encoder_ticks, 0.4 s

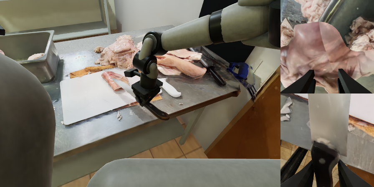R joints -89 9 -95 -76 123 58 17, 418 34 80, -7 7 -100, 69 -72 -10, 35. L joints -53 75 -34 -73 -4 35 -70, 493 622 218, 22 24 -95, -59 -74 -32, 29. Torso joints 706. Base. Camera 63 59 502, 69 -1 -73, 0 -100 2
1036,2145,972,1181,3444,2713,2243,35,1440,2900,1656,1216,2001,2450,1254,29,706,0,0,2048

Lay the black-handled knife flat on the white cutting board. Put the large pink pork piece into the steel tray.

1036,2145,972,1181,3444,2713,2243,0,1440,2900,1656,1216,2001,2450,1254,0,706,1,20,2042
